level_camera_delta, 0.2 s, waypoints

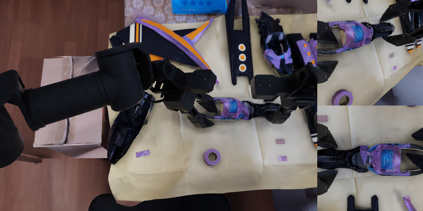R 320 769 228, -4 100 0, 1 0 100, 47. L 146 770 204, 62 76 -18, -28 0 -96, 33. Camera 794, 0 96 29, 100 0 0

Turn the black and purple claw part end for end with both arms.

R500500500500500500495 L500500500500500500495
